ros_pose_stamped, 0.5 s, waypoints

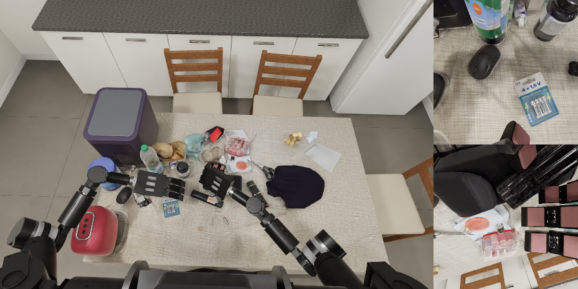R 546 -8 90, 3 52 -86, 97 18 14, 29, tips -27 91 160, -23 139 167, -41 136 122, -38 157 98. L 425 301 132, -70 -25 -67, -66 59 47, 115, tips -32 -93 163, 50 -213 208, 42 -241 185, 42 -259 153. Camera 79 -17 1371, 47 1 -88, 3 -100 0
right_pose: {position: {x: 0.5460, y: -0.0084, z: 0.0896}, orientation: {x: -0.603, y: -0.751, z: -0.217, w: 0.157}}
right_gripper: {position: 0.0289}
right_thumb: {thumb_x: -0.0268, thumb_y: 0.0912, thumb_z: 0.1604}
right_index: {index_x: -0.0233, index_y: 0.1394, index_z: 0.1666}
right_middle: {middle_x: -0.0407, middle_y: 0.1363, middle_z: 0.1219}
right_ring: {ring_x: -0.0378, ring_y: 0.1574, ring_z: 0.0982}
left_pose: {position: {x: 0.4250, y: 0.3010, z: 0.1321}, orientation: {x: 0.445, y: -0.798, z: -0.069, w: 0.401}}
left_gripper: {position: 0.1148}
left_thumb: {thumb_x: -0.0315, thumb_y: -0.0926, thumb_z: 0.1634}
left_index: {index_x: 0.0496, index_y: -0.2129, index_z: 0.2079}
left_middle: {middle_x: 0.0420, middle_y: -0.2410, middle_z: 0.1846}
left_ring: {ring_x: 0.0418, ring_y: -0.2593, ring_z: 0.1525}

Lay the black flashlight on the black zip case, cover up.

right_pose: {position: {x: 0.5460, y: -0.0085, z: 0.0877}, orientation: {x: -0.603, y: -0.752, z: -0.217, w: 0.156}}
right_thumb: {thumb_x: -0.0266, thumb_y: 0.0912, thumb_z: 0.1606}
right_index: {index_x: -0.0235, index_y: 0.1397, index_z: 0.1669}
right_middle: {middle_x: -0.0405, middle_y: 0.1364, middle_z: 0.1219}
right_ring: {ring_x: -0.0377, ring_y: 0.1579, ring_z: 0.0986}
left_pose: {position: {x: 0.4248, y: 0.3009, z: 0.1319}, orientation: {x: 0.445, y: -0.798, z: -0.069, w: 0.401}}
left_gripper: {position: 0.1145}
left_thumb: {thumb_x: -0.0313, thumb_y: -0.0927, thumb_z: 0.1634}
left_index: {index_x: 0.0495, index_y: -0.2128, index_z: 0.2078}
left_ring: {ring_x: 0.0410, ring_y: -0.2590, ring_z: 0.1524}
